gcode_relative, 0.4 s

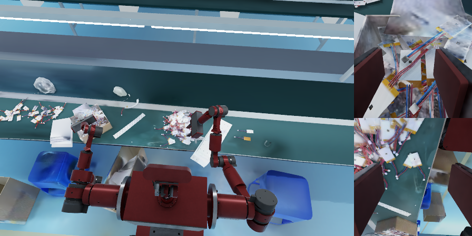R 492 -82 181, 0 42 -91, -100 -6 -3, 54. L 547 692 132, 57 52 -63, 67 -74 0, 41. Camera -136 -41 1335, 53 3 -84, 8 -100 1

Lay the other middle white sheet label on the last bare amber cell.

T1 G91 G1 X-7.3 Y-6.1 Z-10.6 A-2.2 B-4.4 C11.8 S54.1
T2 G91 G1 X0.0 Y0.0 Z0.0 A0.0 B0.0 C0.0 S41.7
